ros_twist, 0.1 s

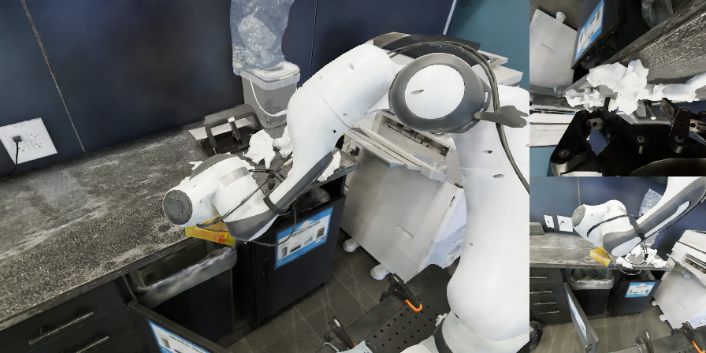R 608 195 106, 52 -60 -61, 74 67 -2, 82. Camera -33 499 737, 66 -42 -62, -53 -85 1

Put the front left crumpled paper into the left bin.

twist: {linear: {x: 0.045, y: -0.050, z: -0.111}, angular: {x: 0.00, y: 0.00, z: 0.00}}
gripper: {position: 0.082}
